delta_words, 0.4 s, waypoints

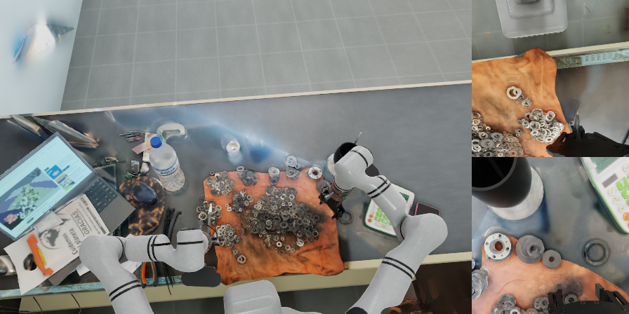R 274 1074 382, 0 100 -1, 55 -1 -84, 55. L -115 1069 280, 1 96 29, -100 0 5, 6. Camera 1128, -2 88 47, 100 2 0

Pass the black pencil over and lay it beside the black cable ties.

R right 37 down 10 near 7 cw 9 open 1 L left 50 down 10 near 13 ccw 6 close 6
